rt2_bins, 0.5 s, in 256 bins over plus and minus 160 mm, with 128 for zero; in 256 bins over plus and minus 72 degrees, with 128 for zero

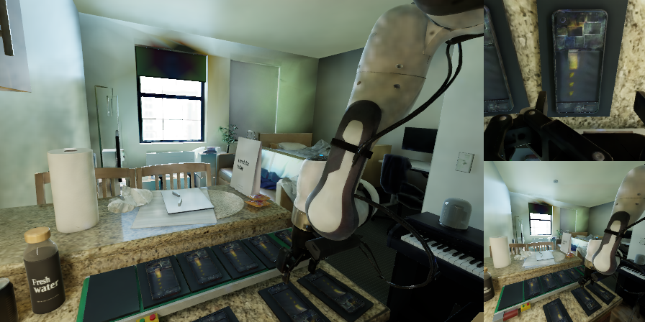R 397 41 110, 8 0 -100, 2 100 0, 89. Camera -20 470 547, 85 -48 -20, -48 -87 4

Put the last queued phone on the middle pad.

0 128 128 128 128 128 128 0
